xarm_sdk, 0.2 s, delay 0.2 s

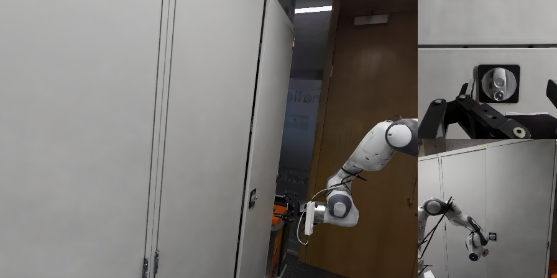R 623 21 250, 84 54 -4, 5 1 100, 87. Camera -128 998 658, 80 -60 -11, -59 -80 9
arm.set_servo_cartesian([623.2, 21.0, 250.4, 92.4, -1.1, 122.7])
arm.set_gripper_position(847)

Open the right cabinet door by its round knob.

arm.set_servo_cartesian([646.4, -12.2, 237.6, 90.2, -0.1, 115.2])
